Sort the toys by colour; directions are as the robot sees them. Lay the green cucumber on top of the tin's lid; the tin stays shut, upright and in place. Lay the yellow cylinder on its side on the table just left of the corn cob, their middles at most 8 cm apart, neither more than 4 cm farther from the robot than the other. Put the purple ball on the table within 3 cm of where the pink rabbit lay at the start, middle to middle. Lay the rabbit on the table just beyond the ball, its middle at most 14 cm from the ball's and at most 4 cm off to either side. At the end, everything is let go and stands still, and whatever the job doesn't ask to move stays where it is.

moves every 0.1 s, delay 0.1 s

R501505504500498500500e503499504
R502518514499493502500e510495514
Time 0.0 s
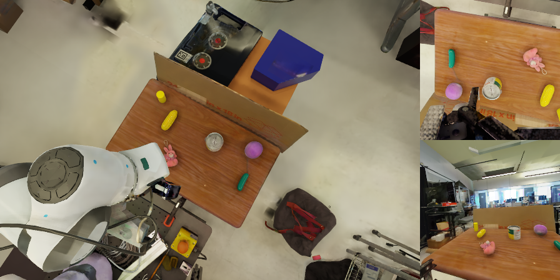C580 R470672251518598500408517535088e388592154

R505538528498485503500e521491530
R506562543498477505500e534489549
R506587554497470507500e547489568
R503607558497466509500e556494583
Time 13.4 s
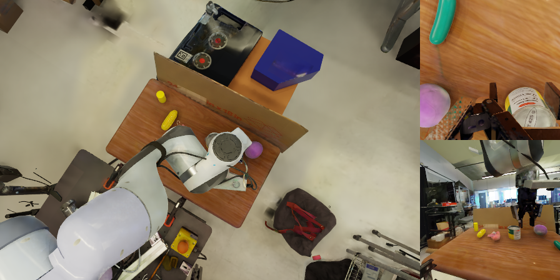C580 R513746271500600502400500509054e439609212

R528511477498516500500
R532514475498518500500
R527512480499515500500
R527513480499515500500
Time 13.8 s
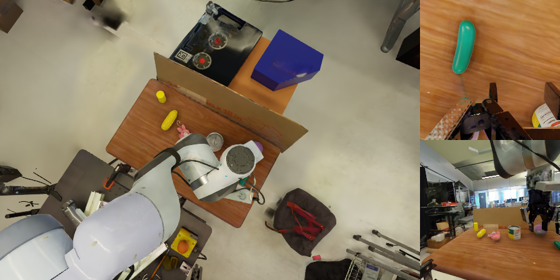C580 R520750263500600501403499523054e442612212

R524513483499514500500
R523512484499514499500
R521511486498512499500
R518509488498511499500
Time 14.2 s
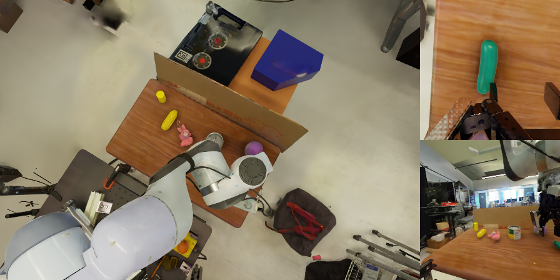C580 R527753257499600501406499533054e446615212

R513506493499508499500
R510505495499507499500
R509505495499507500500
R508505495499507500500
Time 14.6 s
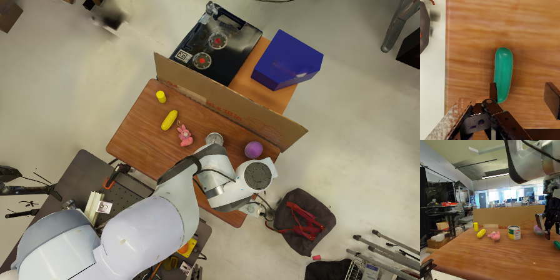C580 R531756255500600501408499539054e449617212

R509505494499507500500
R509506494499507499500
R508506494498507499500
R507504495498506499500
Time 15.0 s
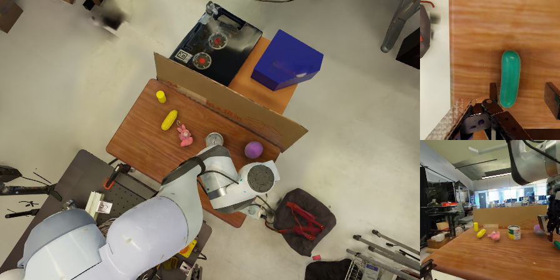C580 R532758254499600501409499542054e450618213

R505502497498505499500
R504500498499504499500
R503499499499504499500
R503499498499503499500
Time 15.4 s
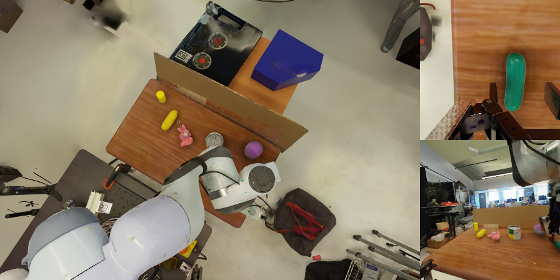C580 R533759253500600501410499544054e451619213

R503498498499503500500
R502499498
hold
hold
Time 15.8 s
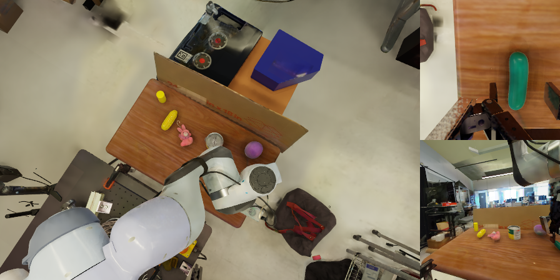C580 R534759253500600501411500546054e451619213

hold
R498500500
hold
hold
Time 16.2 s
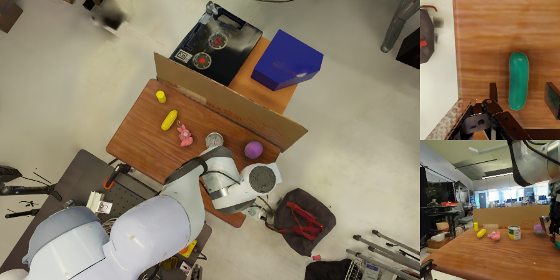C580 R534759253500600501412500547054e451620213

hold
hold
hold
hold
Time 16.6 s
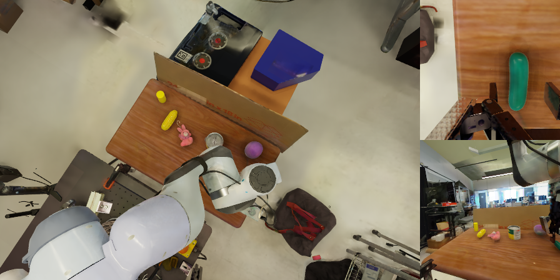C580 R534759253500600500412500547054e450620213

hold
hold
R501507501
R502514501
R502518501
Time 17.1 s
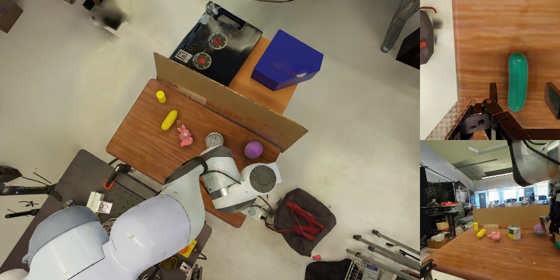C580 R534759252500600500412500547054e451620214

R502520502
R503516503
R503512504
R504507505502500498460
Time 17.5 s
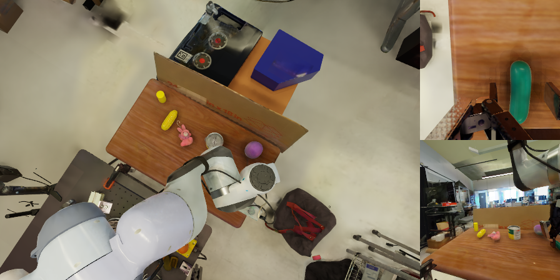C580 R533764252498600498411499546054e452623215

R504504505502500498460
R504502505502500498460
R503502505502500498460
R503502505502500498470
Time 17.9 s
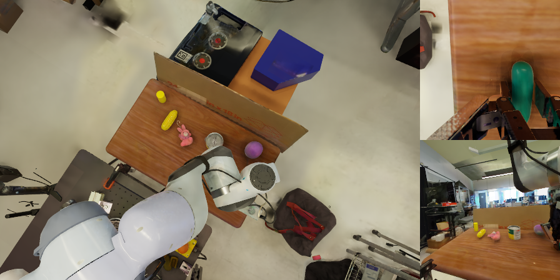C580 R534765252498600498411499546026e453623215

R503502504502500498479
R502502504502500498482
R501502503502500499482
R500502502502500499482
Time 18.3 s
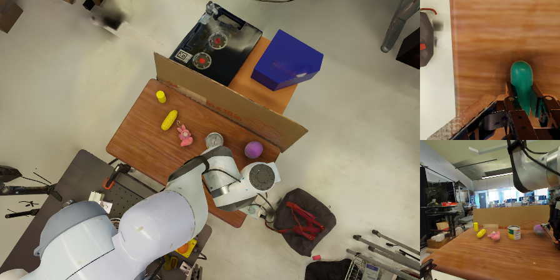C580 R535765253500600499411500546018e453624215

R499502500
R498502499
R498502498
R497502498
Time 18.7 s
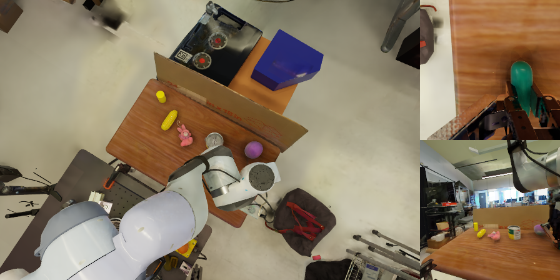C580 R535765253500600500412500547018e453624215

R497495498
R497487498
R497473498
R497460497
R496450497
R494445494
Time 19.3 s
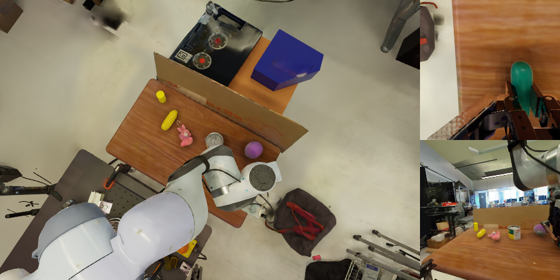C580 R536761255502600502412501547018e452622214

R491456491498499502490
R490469489497499502490
R489482488496499502490
R489490488495499502490
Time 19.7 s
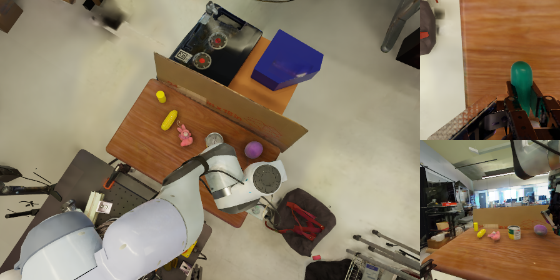C580 R537751256502600504412500547018e449617212

R490492489495499502490
R492491490495499502490
R494489493497500502490
R496490496
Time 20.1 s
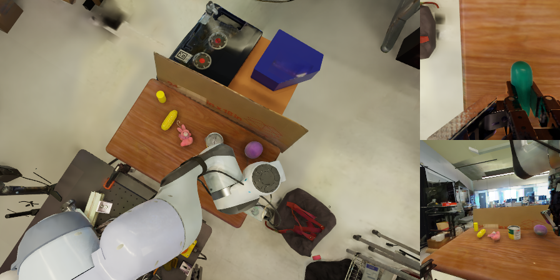C580 R535751254501600501411500546018e448616211

R497493497
R499497498
hold
R500503501
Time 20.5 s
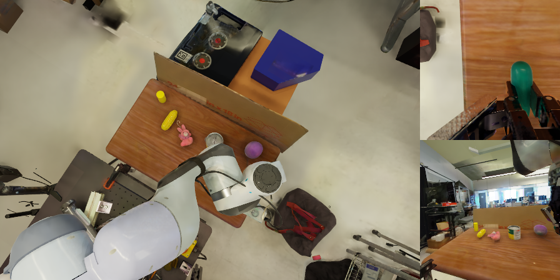C580 R534748253500600500412500547018e447614211

R501503501
R501503502
R502502502
R502502502
R502502502
R502502502
R502502502
R495498512
R487495522
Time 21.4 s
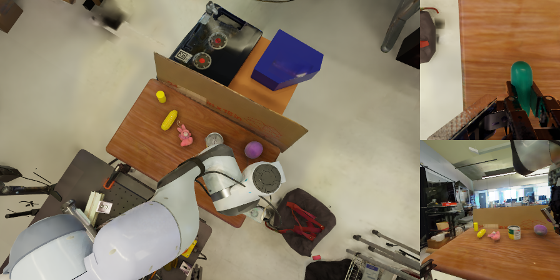C580 R534748252499600500412499547018e446614211

R479491533
R474487539
R472484540
R471483538
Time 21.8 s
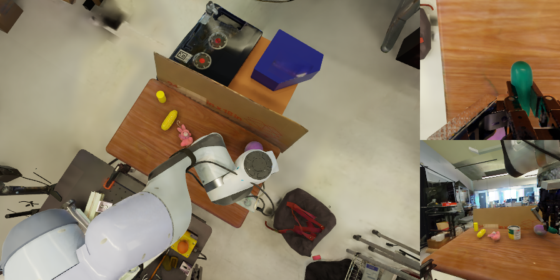C580 R528748262500600500412500547018e444614213

R470483536
R470484535
R469486535
R469489536
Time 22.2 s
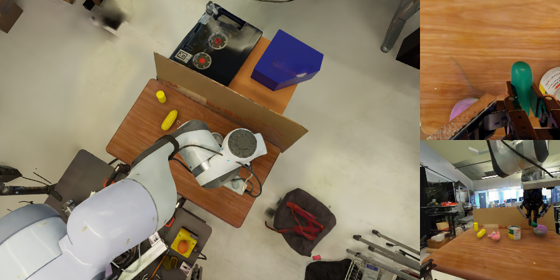C580 R520745274501600500412500547018e439613216

R471491535
R479492525
R484499520
R488504516
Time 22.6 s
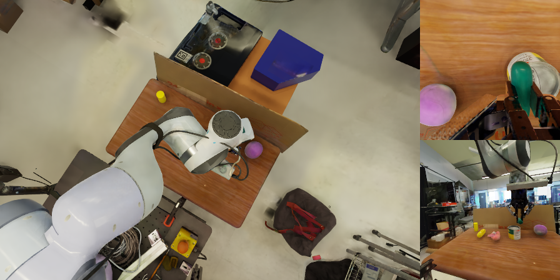C580 R511743284501600501412500547018e436613219

R490508514
R491510514
R494510513
R498510510
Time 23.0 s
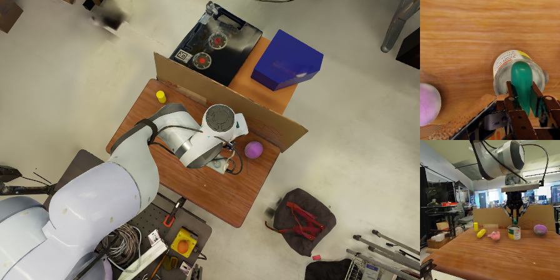C580 R507745288500600500412500547018e435613220

R502510508
R504510506
R505511505
R505510506
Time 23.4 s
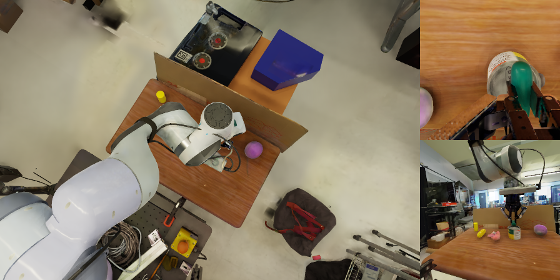C580 R506748289499600499412499547018e435615222

R505509506
R505508507
R505506507502500499529
R505504507502500499529
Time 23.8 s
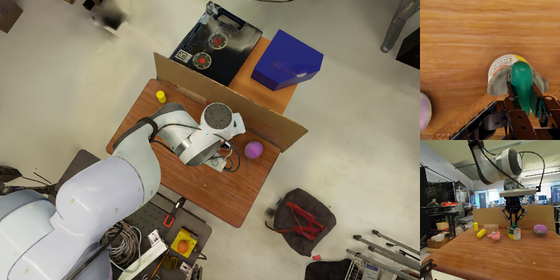C580 R506750288499600498412500547018e436616223

R505502507502500499528
R505501507502500499519
R505501507502500499510
R504502506
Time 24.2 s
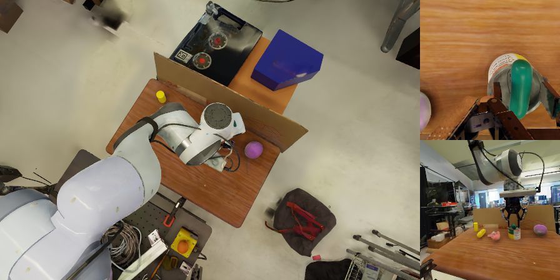C580 R506750289499600499411500546046e436616223

R503502504
R502502502
hold
hold
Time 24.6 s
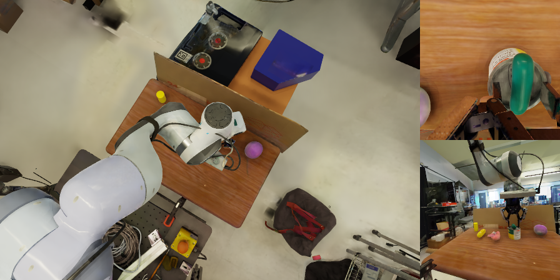C580 R507751290500600500411500546047e437617223

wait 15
R500487499500502500500
R501476499500504500500
R514470496500511500540
R525468492499517500540
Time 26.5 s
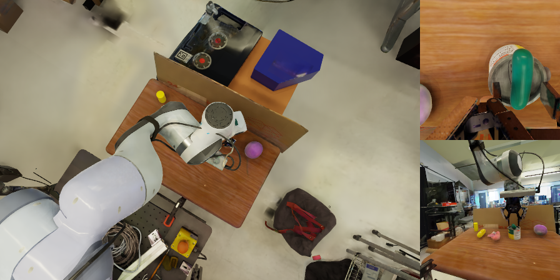C580 R508749291500600501413500549048e437616223

R537477488498522501539
R543487487498524501529
R546499487498525502520
R549508489498525502511
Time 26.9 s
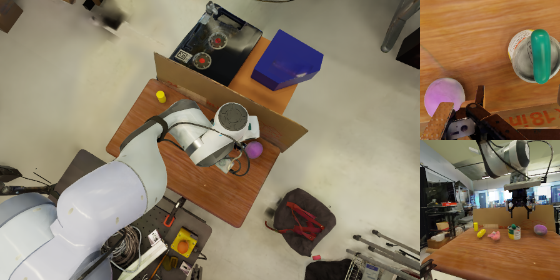C580 R518741288501600502424500565082e438616221

R550516491497525502500
R548519493497524501500
R536516497497518501500
R531516499497516501500
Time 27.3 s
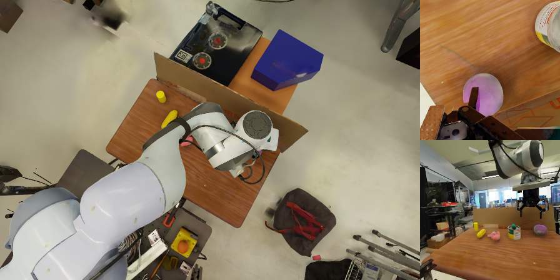C580 R531743284501600502442499582088e443621223

R526514500497514501500
R524512499498513501500
R522511498498511501500
R518509498498509501500
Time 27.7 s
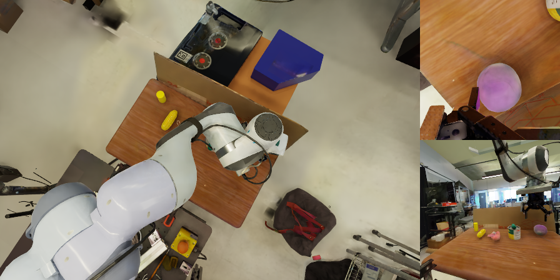C580 R538747284501600502454499589088e447627225

R515509498497507502500
R512509498497506502500
R510509498498506501500
R510510498498506501500
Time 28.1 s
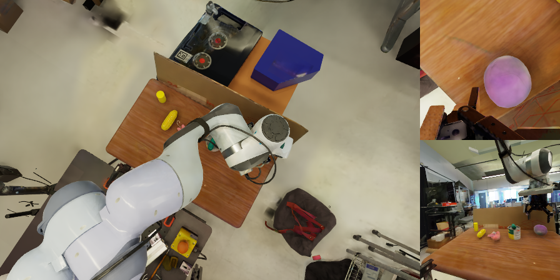C580 R542749283501600502460499592088e449631225

R509510498498506501500
R509509498498506501500
R508507498498504501500
R506505498497503501500
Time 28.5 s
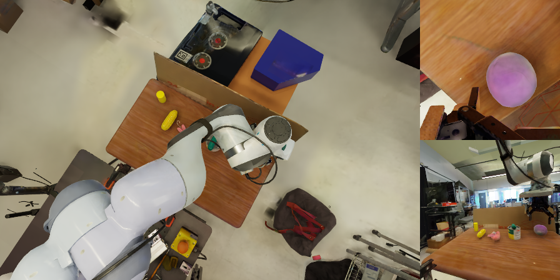C580 R544751283501600502465498594088e451633226

R504503498497502501500
R502502498497501501500
R502502498
R502502498
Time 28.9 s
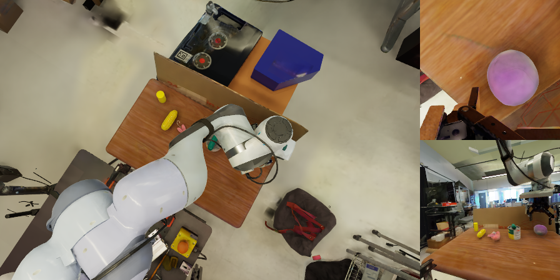C580 R544751283501600502466499594088e451634226

R502502498
R502502499
hold
hold
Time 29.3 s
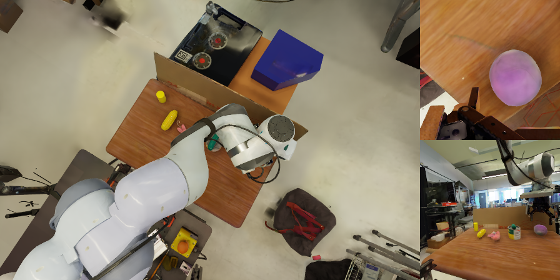C580 R545752283500600500467500594088e452635227

hold
hold
R499498499
R499498498
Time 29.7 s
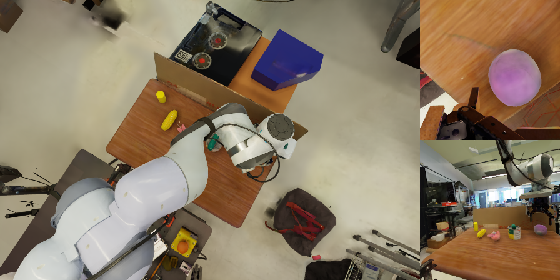C580 R545752283500600499467501594088e452636227

R499499498
R500511498500502500500
R500524499500504500500
R500531499500504500500
R502534501501503500500
R504527504502502499500
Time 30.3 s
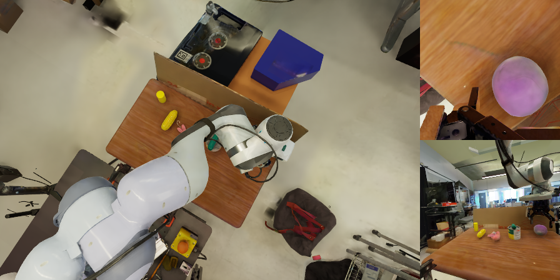C580 R544757281499600497469502595088e452638228

R506518507503501498500
R506510508504501498460
R506504508504501498460
R505502508504501499460
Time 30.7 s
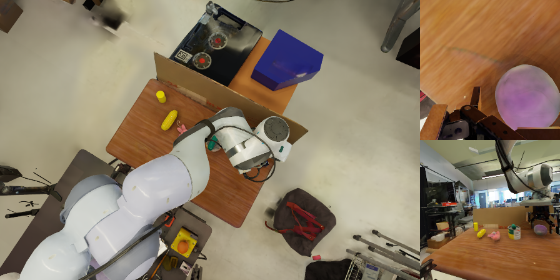C580 R544762281499600496470504595080e453641229

R505502508504501499460
R504503507504501499460
R504504506504501499460
R502504504503500500460
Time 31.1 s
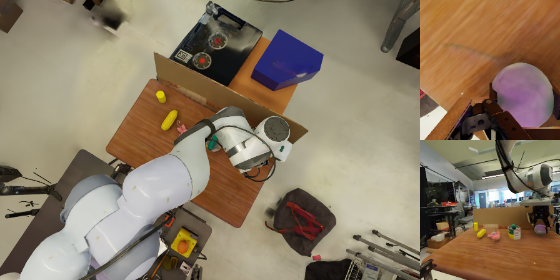C580 R545762282500600498470502596054e453641229

R501503502502500500460
R500502501501499500460
hold
hold
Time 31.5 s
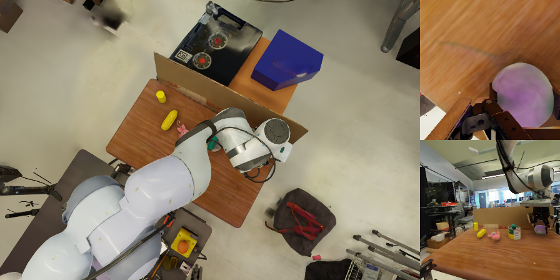C580 R546762282500600500471500596054e454642228

hold
hold
R499489499
R499478499
